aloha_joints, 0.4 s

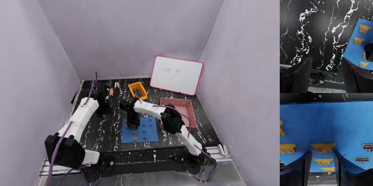R joints 56 140 120 -72 -2 57, 230 87 16, -3 -1 -100, -1 -100 1, 39. L joints -12 80 74 -68 -9 -23, 259 261 164, 31 9 -95, 23 -97 -2, 50. Camera -124 68 826, 64 -4 -76, -5 -100 1
[-0.211, 1.398, 1.291, -1.178, -0.149, -0.403, 0.58, 0.976, 2.435, 2.092, -1.249, -0.027, 0.991, 0.45]

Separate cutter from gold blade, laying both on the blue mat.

[-0.211, 1.398, 1.291, -1.178, -0.149, -0.403, 0.58, 0.934, 2.142, 1.937, -1.278, 0.028, 0.937, 0.45]
